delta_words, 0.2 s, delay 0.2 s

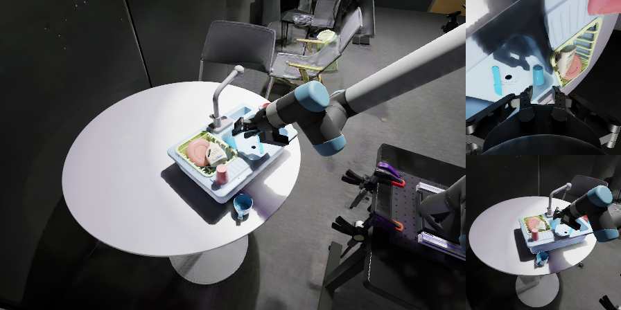R 30 524 571, -58 74 35, -81 -50 -29, 43. Camera 658, 0 74 67, 100 0 0

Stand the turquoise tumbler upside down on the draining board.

R right 1 down 5 away 1 tipaway 0 open 1
